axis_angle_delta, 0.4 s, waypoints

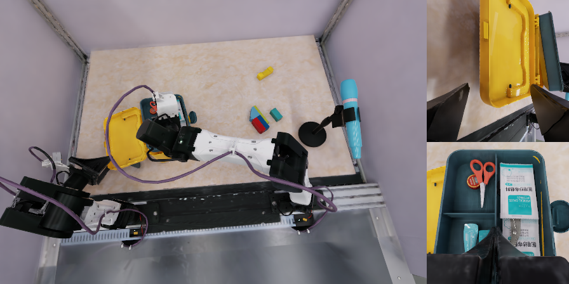R 280 142 160, 81 23 -54, 18 -97 -16, 2. L 184 375 95, 87 -40 -29, 9 -46 89, 89. Camera -36 -3 840, 34 -1 -94, -8 -100 -2

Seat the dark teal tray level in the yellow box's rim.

right position: 1.1 -0.7 0.5; rotation: 0.11 -0.15 0.98 0.4; gripper: 0.0
left position: 0.0 0.0 0.0; gripper: 9.0
